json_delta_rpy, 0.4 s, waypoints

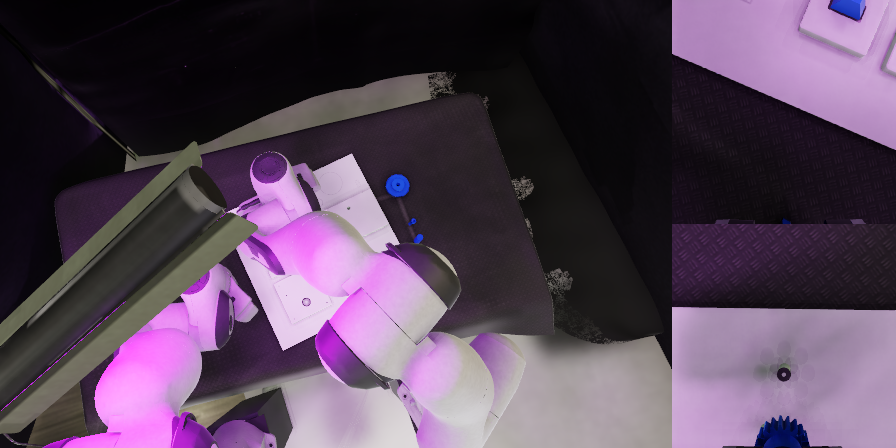R 521 -33 71, -1 2 -100, 14 -99 -2, 15. L 366 155 85, -1 -1 -100, -86 -51 1, 28. Camera 194 -61 1257, 20 -7 -98, -32 -95 0

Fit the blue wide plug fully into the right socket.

{"right": {"position": {"x": 7.8, "y": 0.6, "z": -6.1}, "rotation": {"roll": -0.9, "pitch": -0.3, "yaw": -0.8}, "grip": 0.00}, "left": {"position": {"x": -13.7, "y": 28.2, "z": -3.7}, "rotation": {"roll": 0.0, "pitch": -0.3, "yaw": -14.9}, "grip": 0.35}}
